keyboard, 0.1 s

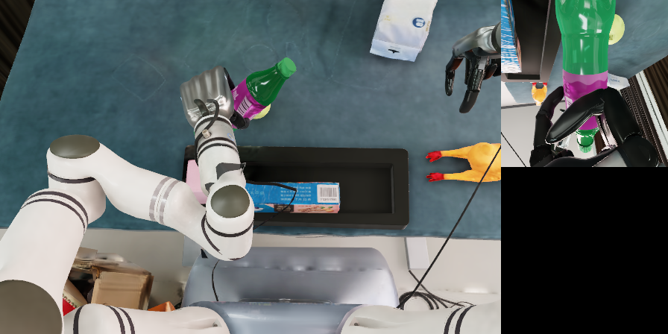R 309 660 438, -44 77 -47, 4 54 84, 69, tips -20 82 131, -31 140 143, -31 76 88, -43 83 71, -60 84 59. L -78 643 436, 62 69 38, -34 -20 92, 59, tips 27 86 125, 48 135 141, 41 79 87, 54 83 72, 65 80 56. Camera 835, -8 90 44, 100 9 0

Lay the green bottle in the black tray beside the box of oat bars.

R> z7 L> d7 r4 s5 k4 e1 j4 x46
